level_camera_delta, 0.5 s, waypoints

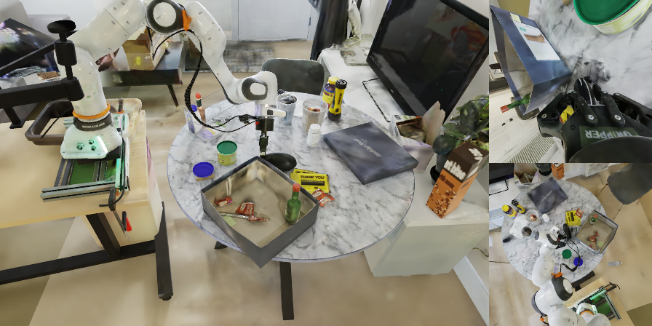R 70 863 952, -6 78 -62, 8 62 78, 40. Camera 907, 0 68 73, 100 1 0

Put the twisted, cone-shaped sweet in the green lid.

R497502499500500501547
